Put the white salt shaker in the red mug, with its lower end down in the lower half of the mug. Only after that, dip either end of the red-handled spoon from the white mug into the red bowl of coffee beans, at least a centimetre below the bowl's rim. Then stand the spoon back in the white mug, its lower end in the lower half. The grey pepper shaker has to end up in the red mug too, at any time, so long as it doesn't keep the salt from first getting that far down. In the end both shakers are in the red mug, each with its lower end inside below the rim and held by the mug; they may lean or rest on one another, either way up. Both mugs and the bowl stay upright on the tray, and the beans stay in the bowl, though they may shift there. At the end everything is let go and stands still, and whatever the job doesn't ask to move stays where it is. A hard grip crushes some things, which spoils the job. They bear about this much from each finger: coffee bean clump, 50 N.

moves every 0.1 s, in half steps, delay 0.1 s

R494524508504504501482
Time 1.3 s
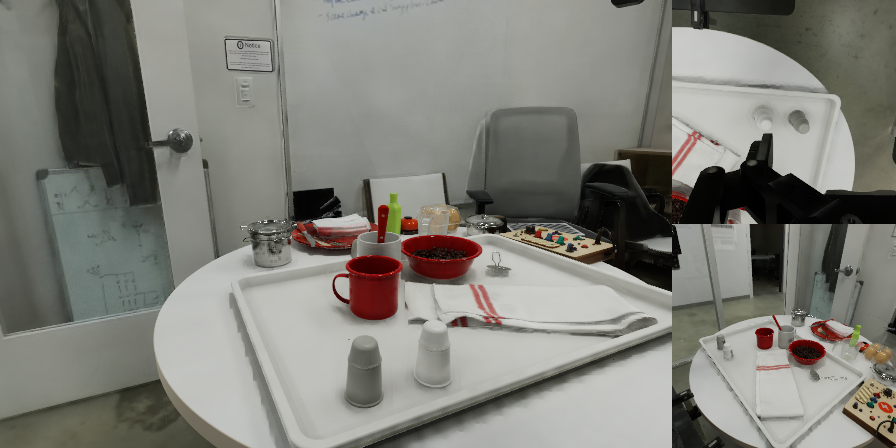C515 R544479321477597491417476450084e649409246

R488548516508508500482
R482572524512512498484
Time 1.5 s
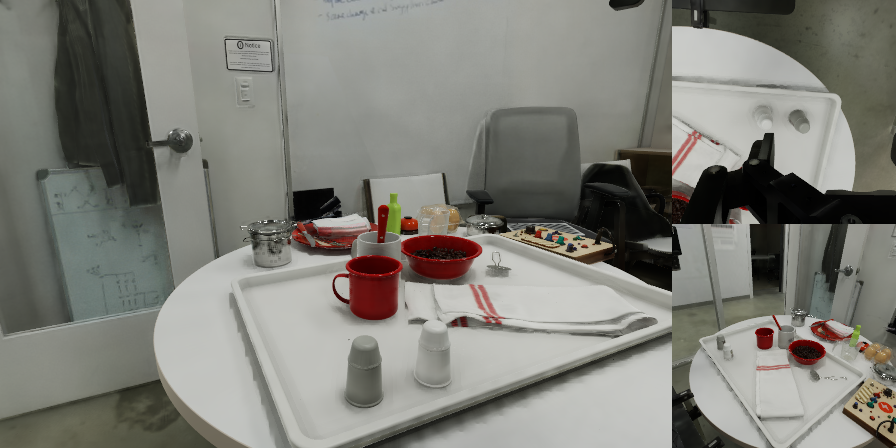C515 R544481322477597492416476451077e649409246

R479588527516514497493
R476594530516516497500
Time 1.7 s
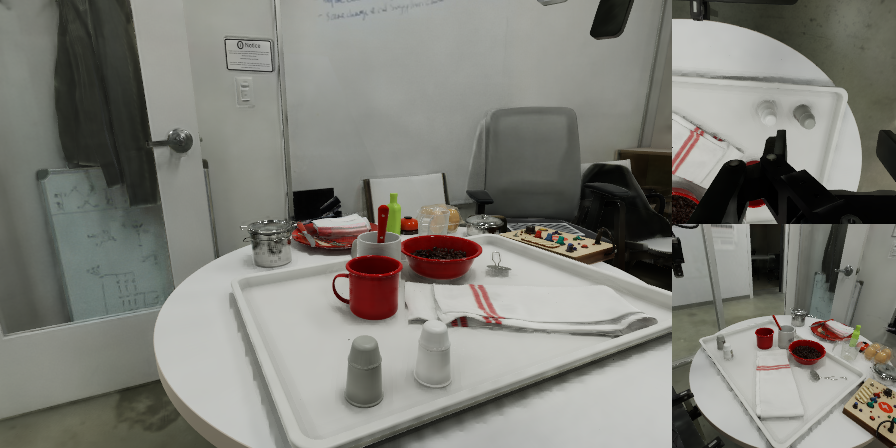C515 R543486323477597496415478452065e648409247

R482568522512512498500
R482568524510514499500
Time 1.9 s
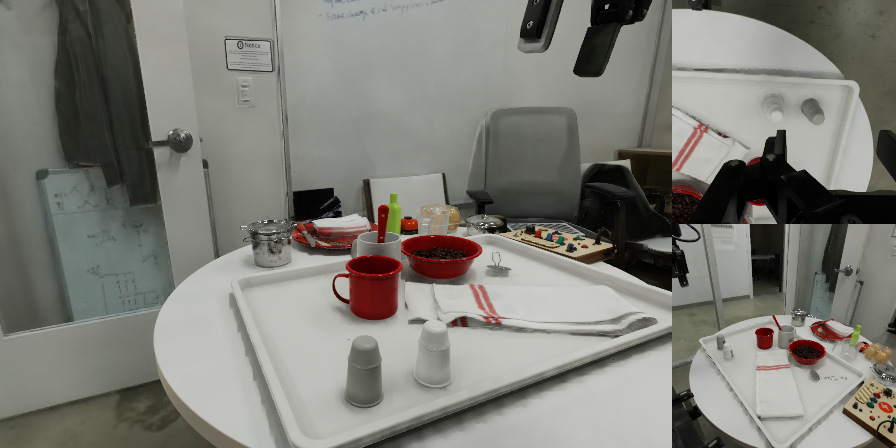C515 R542491325478597500414480453066e646408247

R480570529512516498500
R477582534514518498500
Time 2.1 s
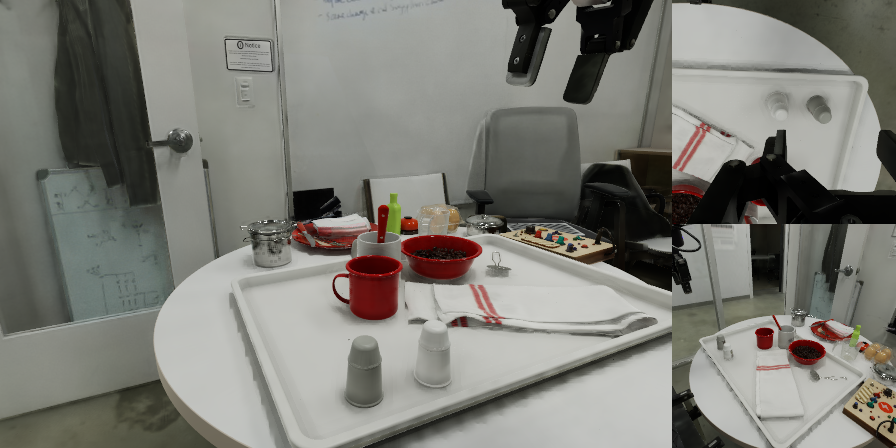C515 R540497327478598505412483455066e643406248

R483564526510514499500
R481568527510514499500
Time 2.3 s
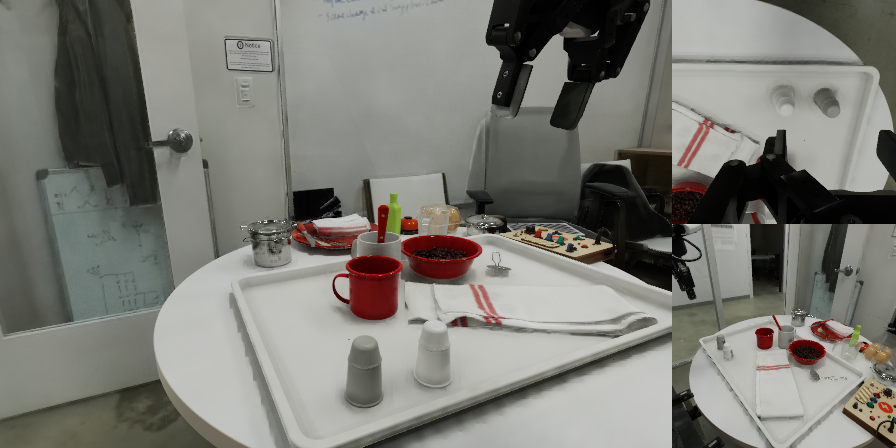C515 R539501328479597508411484457066e641405249

R480572529510516499500
R477584534514518498500
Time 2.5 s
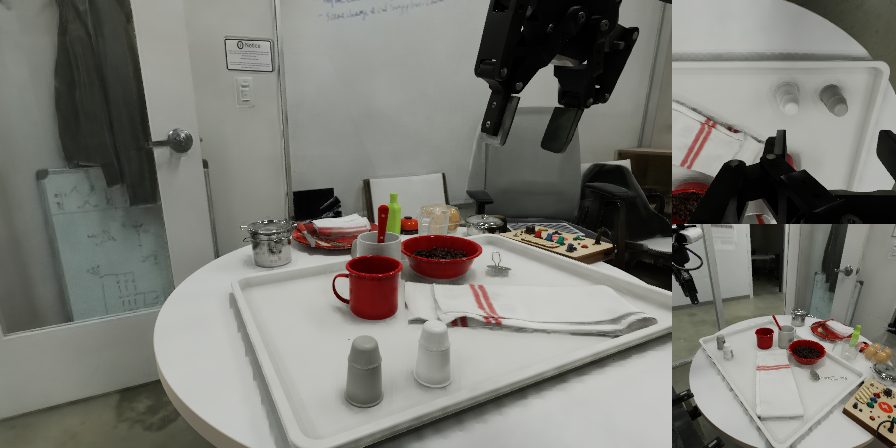C515 R538508330480597513410486460066e637403251

R483568526510514497500
R481572527510514497500
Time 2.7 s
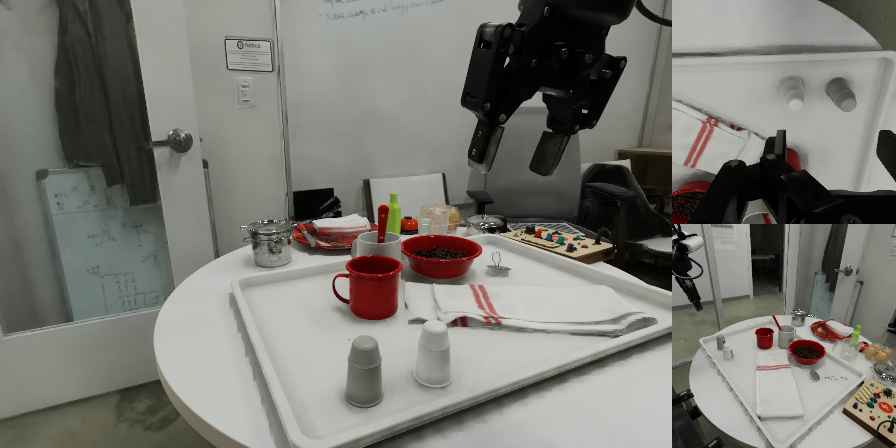C515 R537513332480597517408488463066e632402253

R478574532511514496500
R476586537513516496500
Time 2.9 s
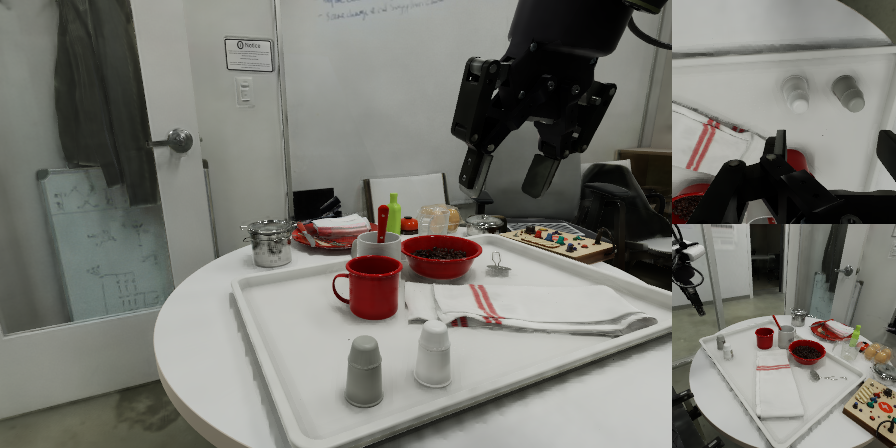C515 R536518334482596520407489465066e627400256

R481570527510512497500
R478574524508514498500
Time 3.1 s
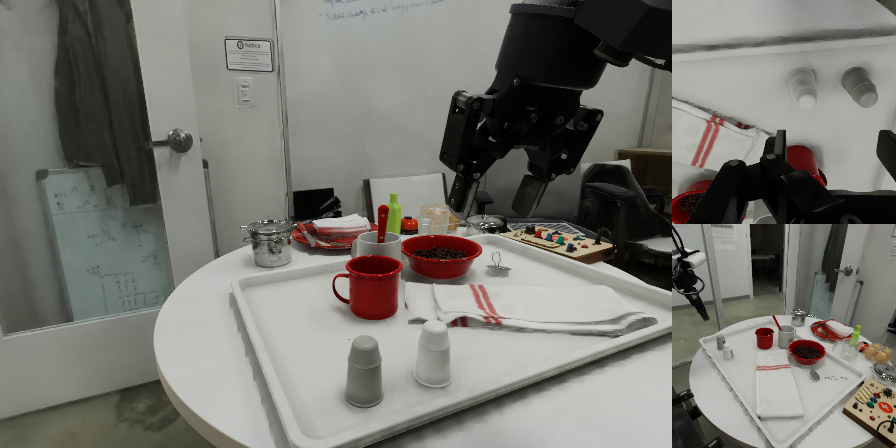C515 R535524336484595525405492468066e620399259

R475576527510514497500
R471582530511516496500
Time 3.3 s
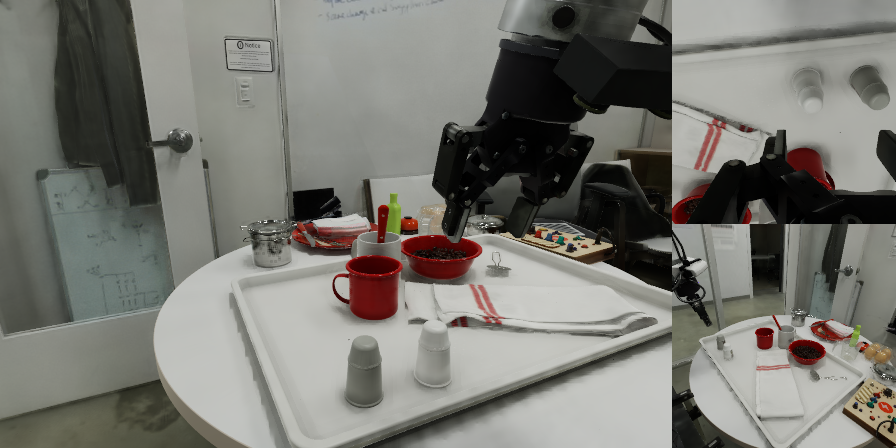C515 R534529338486595528404494471066e614399263

R471564521506512500500
R469558522504512501500e411514544
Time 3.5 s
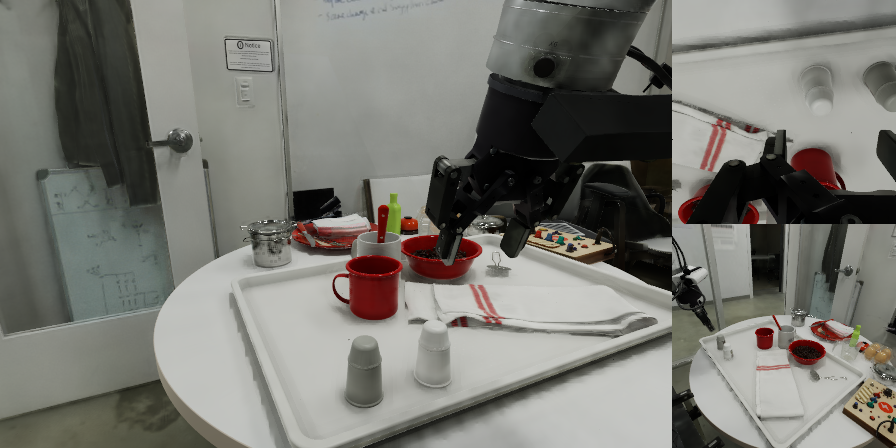C515 R534535339489594533403498474066e606399266

R469552522505512503500
R474546523506512500500
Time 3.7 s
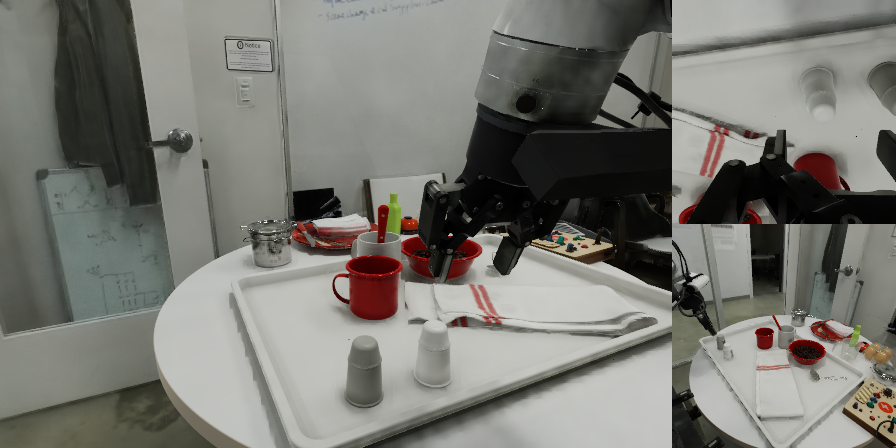C515 R532539341490594534403498477066e600400269

R478540524506510500500
R484532524508508498500
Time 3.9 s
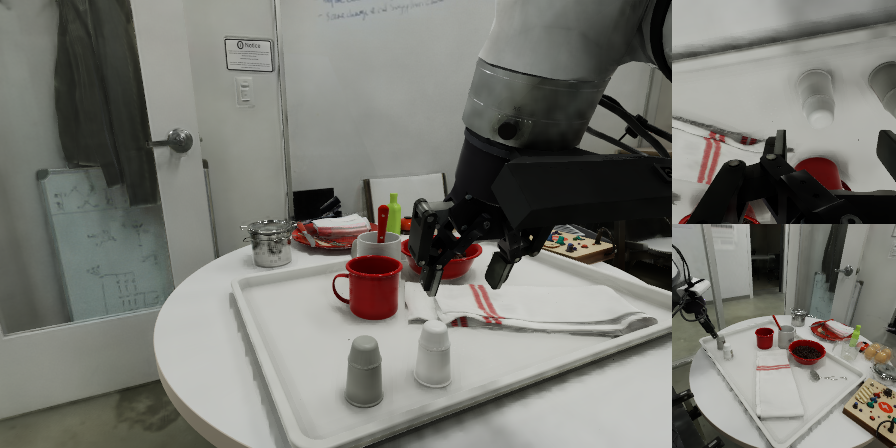C515 R531543341490593534402498479066e595402270

R488522523508506498500
R492518521508506498500
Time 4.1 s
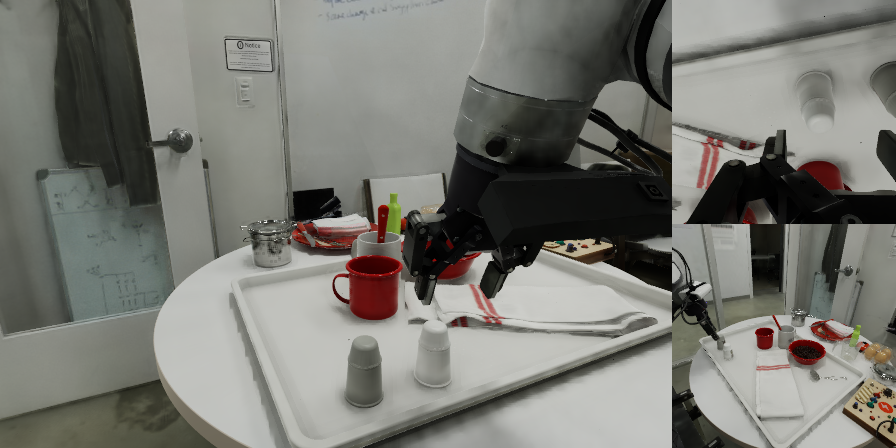C515 R530546342491593535402498481066e591403271

R492516521508504500500
R492516521508504500500
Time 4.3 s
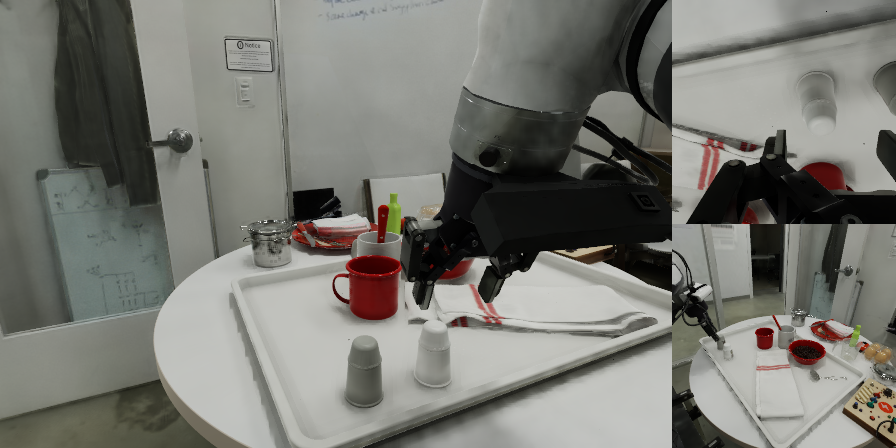C515 R530547343492593536402498482066e589404271

R492518521510504497500
R492518521510506497500
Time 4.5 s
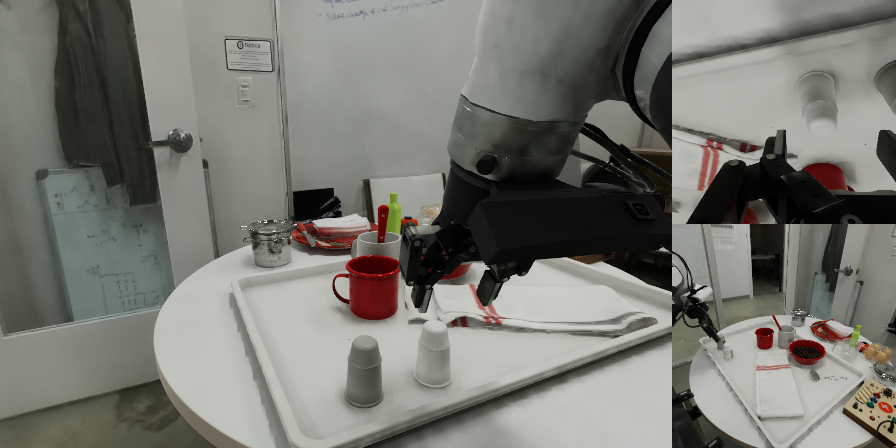C515 R530548343492593537401499483066e587405271

R492514521508504498500
R493510519508504500500
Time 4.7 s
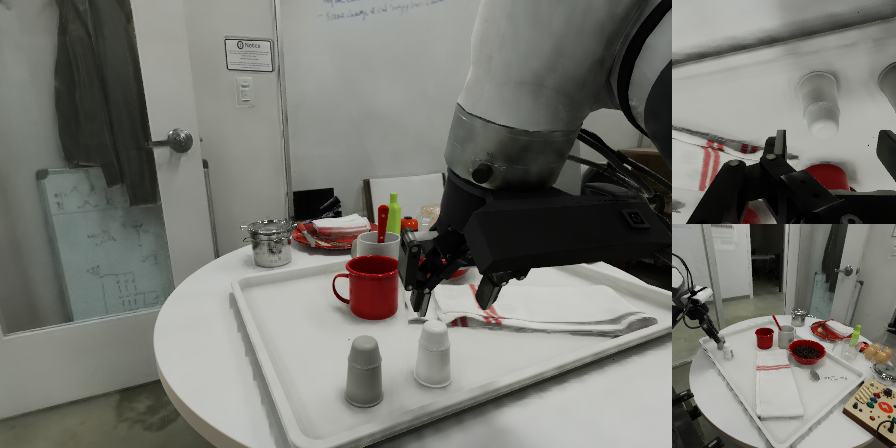C515 R529550344493592537401500484066e585406270

R495506516506502500500
R494504514
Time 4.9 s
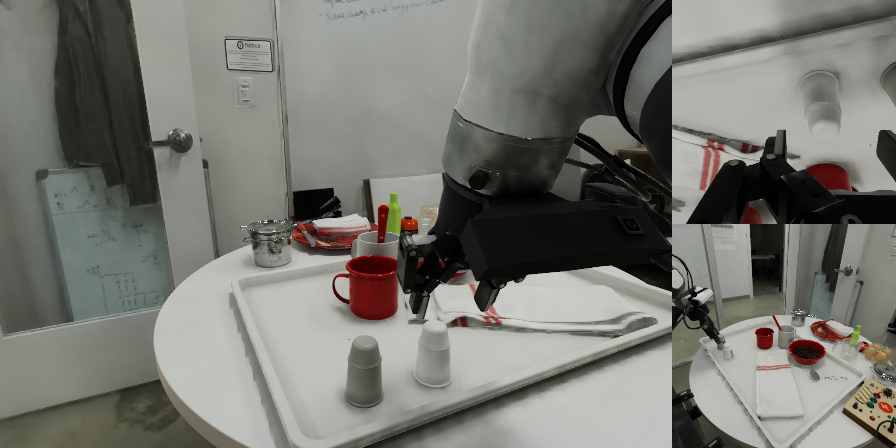C515 R529550344494592538401500484066e584407270

R493502513
R493502513
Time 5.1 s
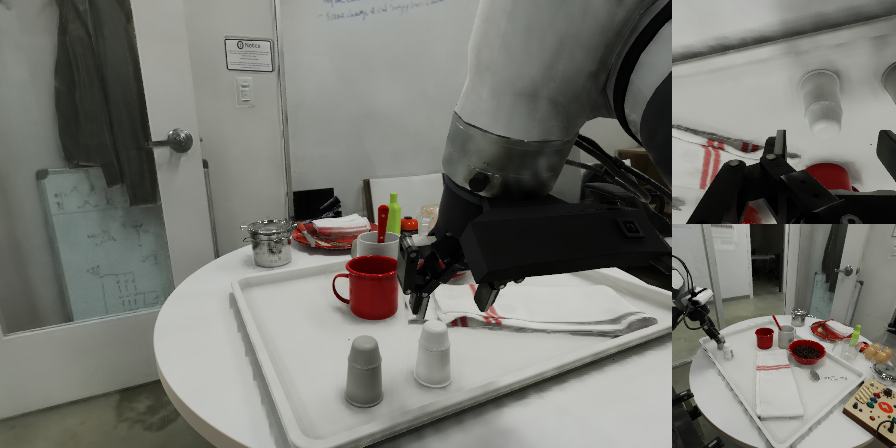C515 R529551344494592539401500484066e583407269

R495500510
R496500508
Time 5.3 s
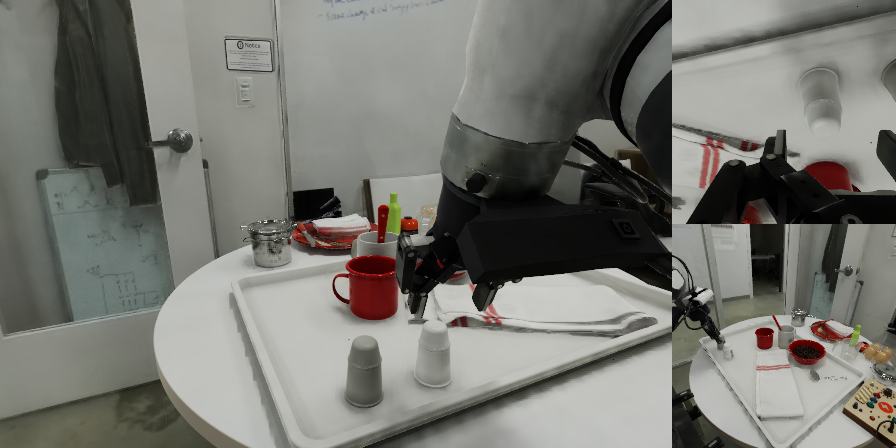C515 R529551345494592539401500484066e582407269

R497500503
hold
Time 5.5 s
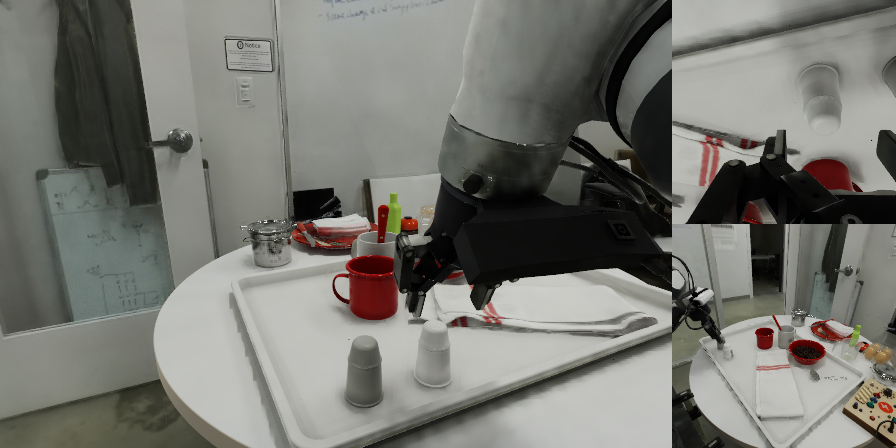C515 R529551346494591540401500485066e582408269

hold
hold
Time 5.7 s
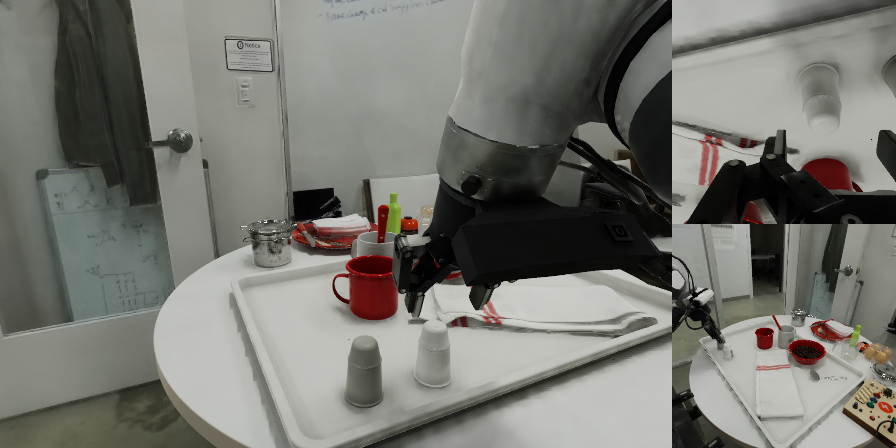C515 R528551346494591541401500485066e581408268

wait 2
R496518508
R493534517
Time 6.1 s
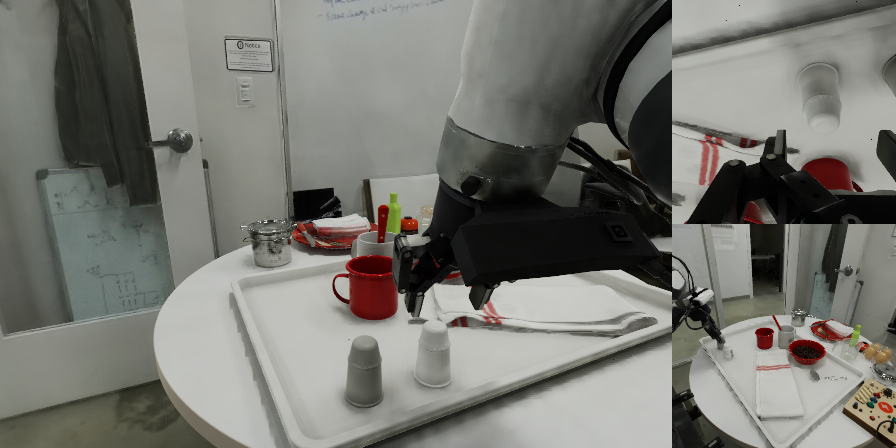C515 R528551346494591541401500485066e581408269

R492548528
R494554533
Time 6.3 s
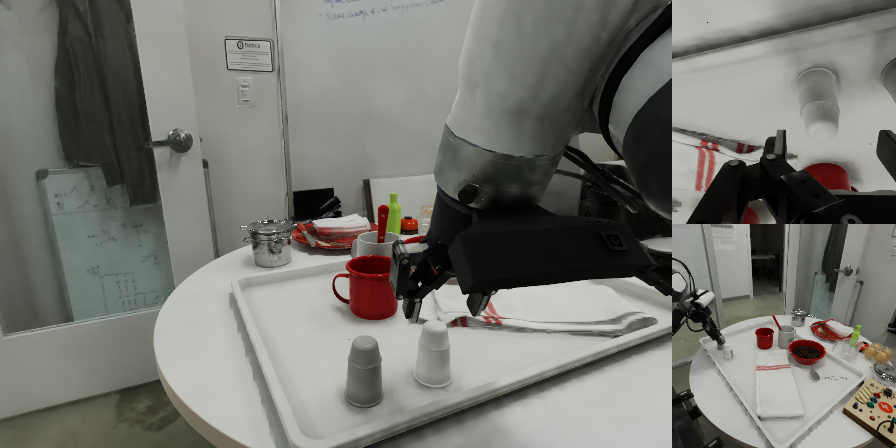C515 R528553346493592540401500485066e579409271

R494548529
R494542523
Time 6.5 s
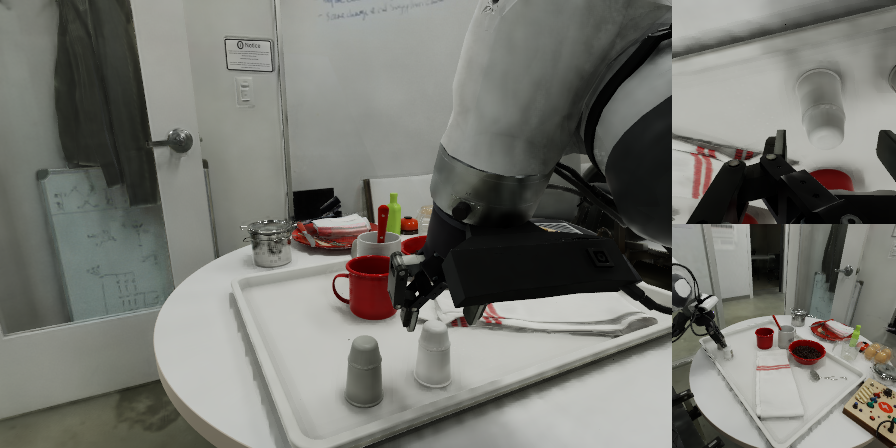C515 R528557348494592539401499485066e575412273

R494526514
R492514509
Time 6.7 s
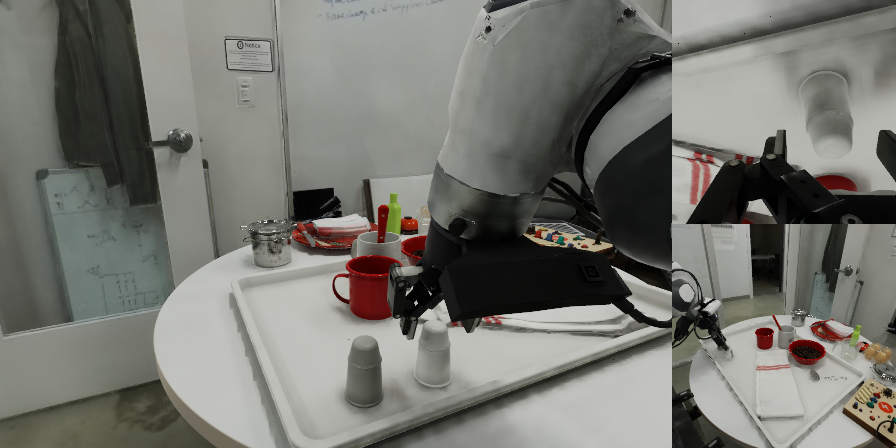C515 R528561350494592540401500485066e571414275

R493504504500500500460
R492500502500500500460
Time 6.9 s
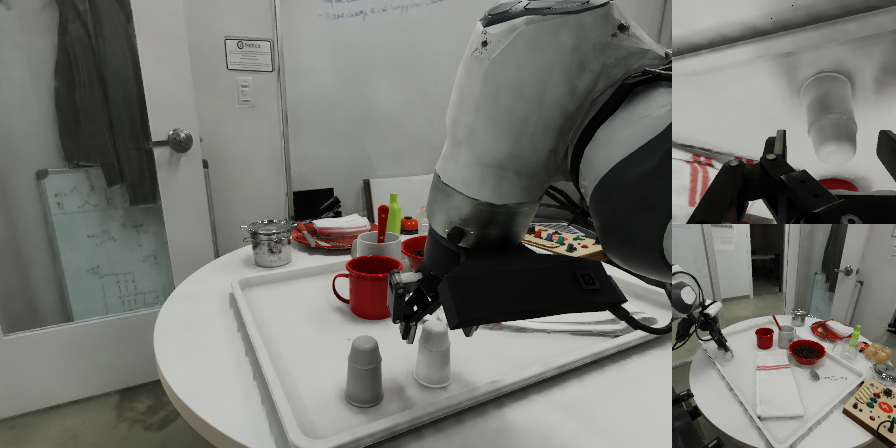C515 R528562351494591540401501485065e570415275

R494498502501500502460
R495498504500500500460
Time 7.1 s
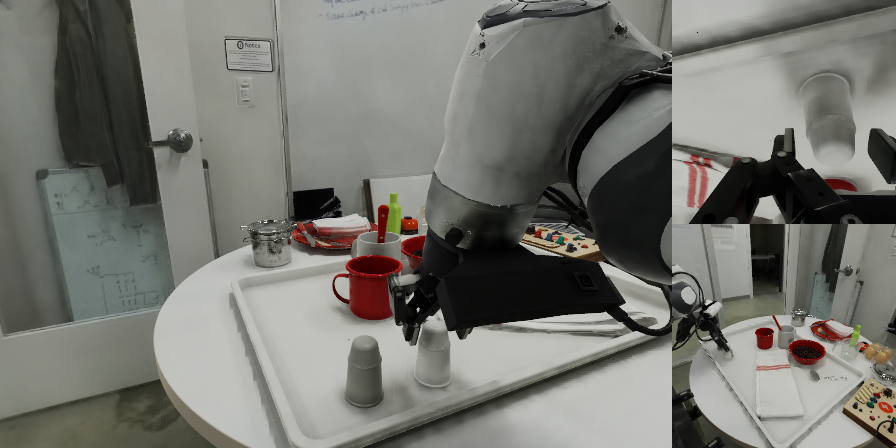C515 R528562351494591540401500485055e570415275

R497498503500500500460
R499498503500500500462
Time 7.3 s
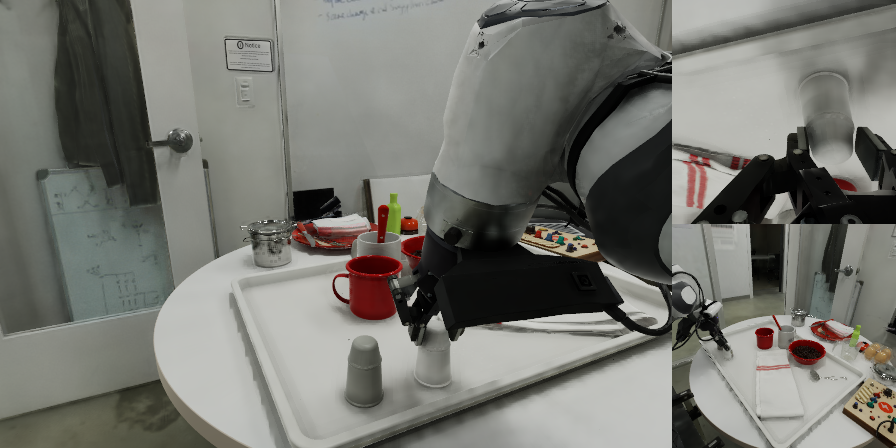C515 R527562351494591540401500485035e570415275

R500500500500500500466
R500500500500500500466
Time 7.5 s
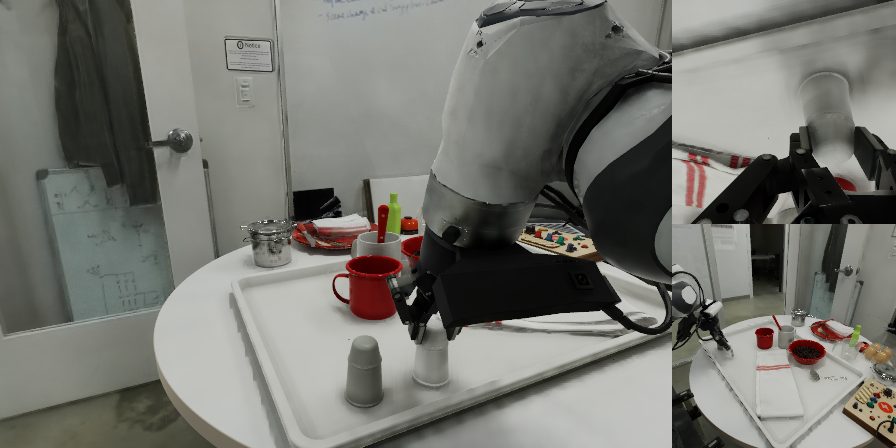C515 R527562351494591540401500485034e570415275

R505478496499500498466
R508458493496500495490
R504422507496502495490
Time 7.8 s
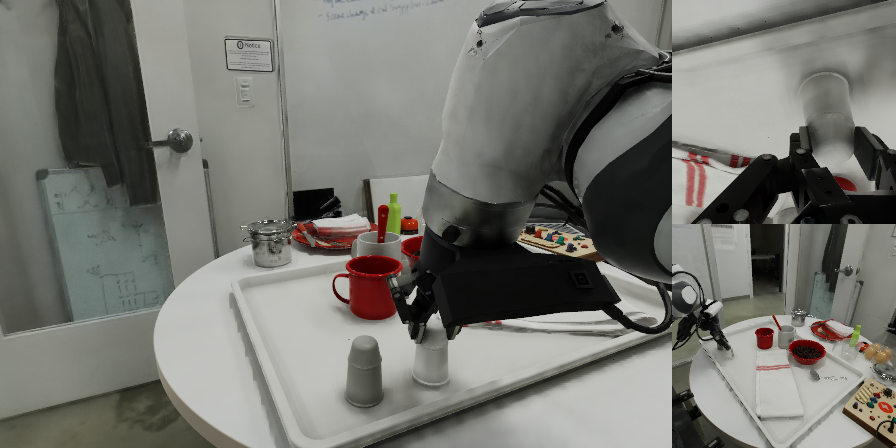C515 R527561352494591541401500486034e570415275

R498394515495504497490
R487390540493508498490
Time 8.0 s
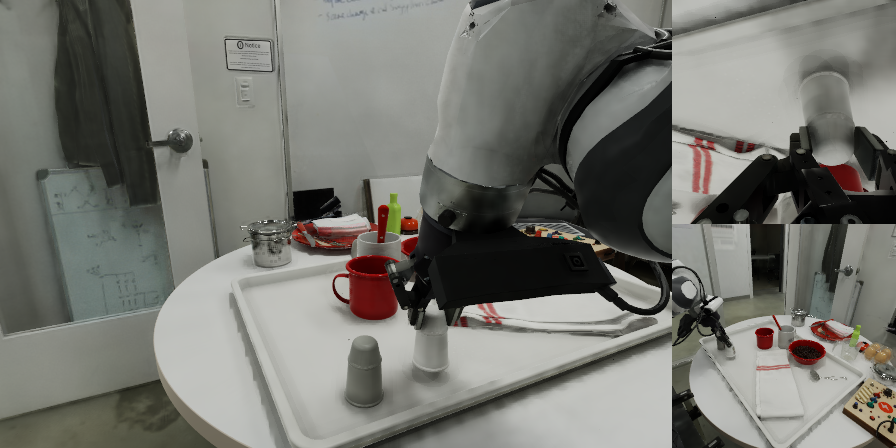C515 R527558353496591542401501487034e572414274

R484402557491510499490
R483426568491512499490
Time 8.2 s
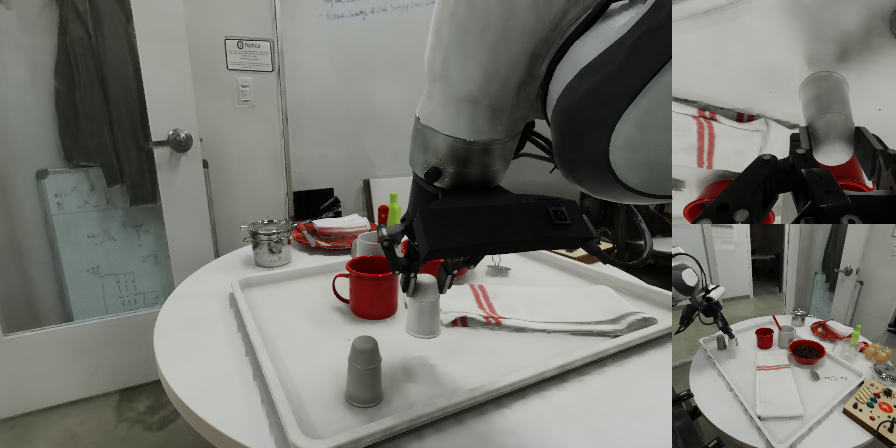C515 R525548358496590543400501491034e578409273

R483440574493512498490
R486456569495512497490
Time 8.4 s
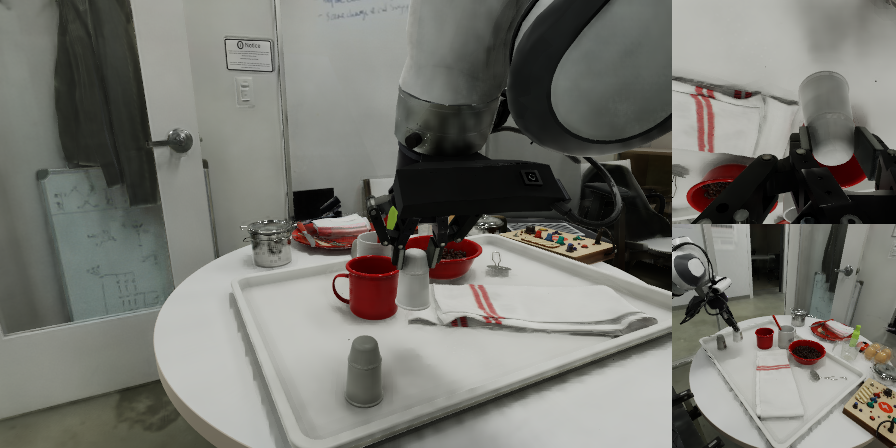C515 R523542364497591542400500495034e581407276

R484460570495512497490
R479464569495512497490
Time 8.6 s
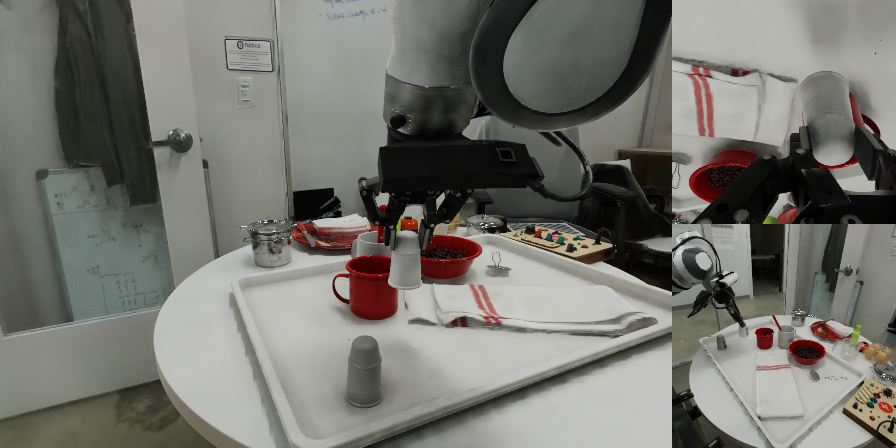C515 R522538371499591542400499499034e581407279

R479466567495510497490e479512521
R476466572497512497490e472518517
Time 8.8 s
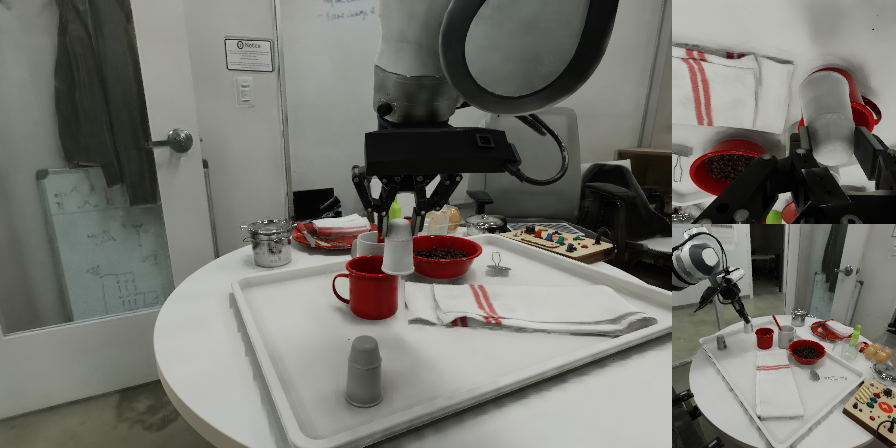C515 R520535376500591542400499502034e580407281

R477468574499512496490
R476474572498512494490
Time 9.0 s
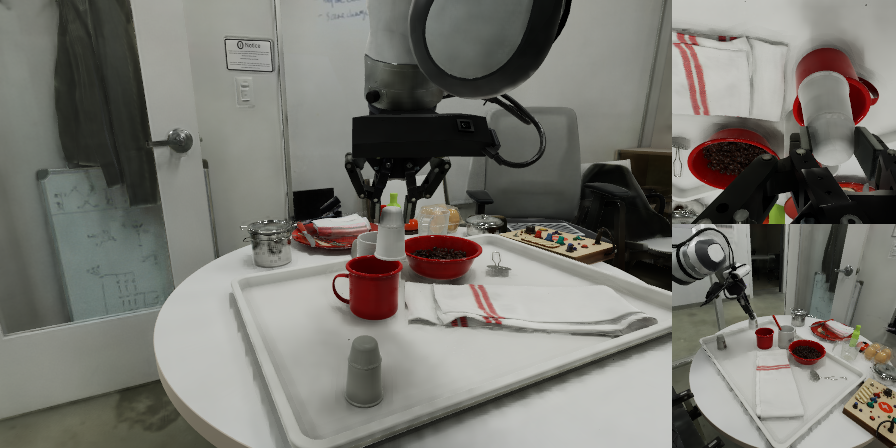C515 R519532382500591541400498506034e579408283

R485484553498508494490
R487500546498508494490
